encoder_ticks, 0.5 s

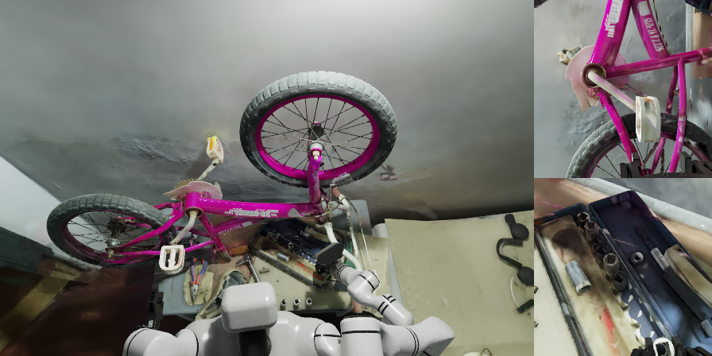R joints -4 84 -127 -106 -146 -43 189, 284 -236 59, 41 23 -88, 50 -87 0, 24. L joints 79 -73 133 118 157 -52 -84, 159 295 313, 97 2 -26, -26 -1 -97, 50. Camera -19 -33 1398, 45 -1 -89, -5 -100 -1
2004,3000,600,842,392,1561,4203,24,2945,1216,3558,3389,3830,1458,1092,50

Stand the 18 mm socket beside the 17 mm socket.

1846,2886,549,667,363,1622,4139,0,2945,1216,3558,3389,3830,1458,1092,50
